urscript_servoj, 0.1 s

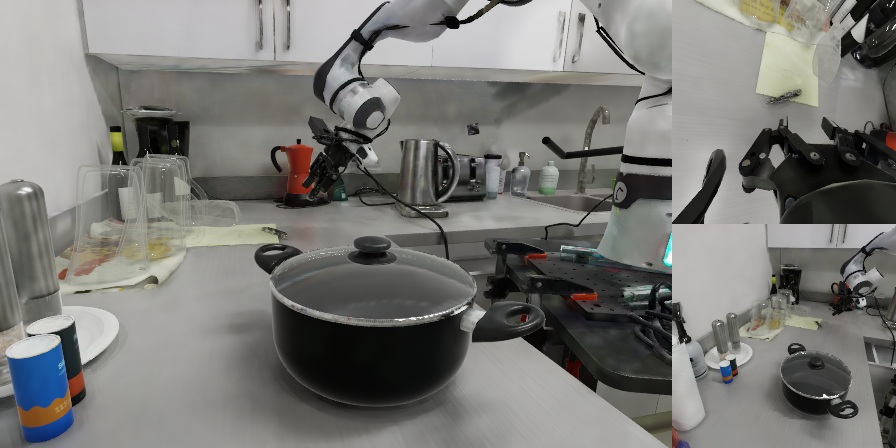R joints -44 41 19 -103 79 176 41, 640 -359 119, 63 -6 -77, 35 -87 36, 62. Camera 427 687 282, 13 -96 -23, -99 -13 0
servoj([-0.7624, 0.7222, 0.3398, -1.8011, 1.3781, 3.0724, 0.7145])
rq_move(74)

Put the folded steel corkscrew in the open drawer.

servoj([-0.6657, 0.8440, 0.2446, -1.5903, 1.0574, 2.8672, 0.6167])
rq_move(75)
